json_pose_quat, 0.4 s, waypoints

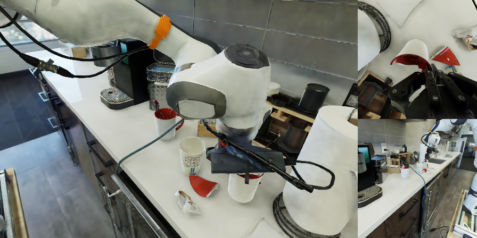R 601 -359 128, 24 10 -97, -73 67 -11, 7. Camera 233 -585 548, 53 65 -54, 78 -62 2
{"arm": {"position": [0.601, -0.359, 0.128], "rotation": [0.131, -0.404, 0.905, -0.003], "gripper": 0.007}}

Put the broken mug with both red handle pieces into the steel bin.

{"arm": {"position": [0.597, -0.360, 0.142], "rotation": [0.120, -0.396, 0.910, 0.003], "gripper": 0.000}}
